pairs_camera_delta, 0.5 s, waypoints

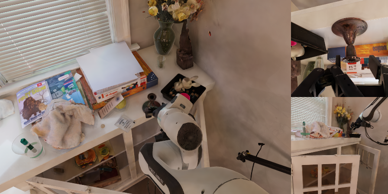R 51 41 809, -18 -18 97, -97 17 -15, 52. Camera 1153, 1 -62 -78

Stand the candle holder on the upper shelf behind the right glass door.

position x=-19 y=-14 z=+81 rotation rx=+0.1 ry=+0.0 rz=+0.0 grip=+1
